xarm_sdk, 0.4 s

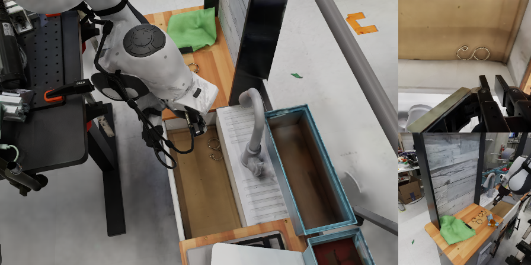R 605 -177 194, 28 0 -96, -9 100 -3, 17. Camera 543 -573 941, 6 45 -89, 99 -16 -1
arm.set_servo_cartesian([604.6, -177.0, 194.3, -178.2, 16.1, -174.3])
arm.set_gripper_position(160)

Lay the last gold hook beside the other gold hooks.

arm.set_servo_cartesian([634.9, -188.0, 128.8, -178.4, 15.8, -178.0])
arm.set_gripper_position(163)
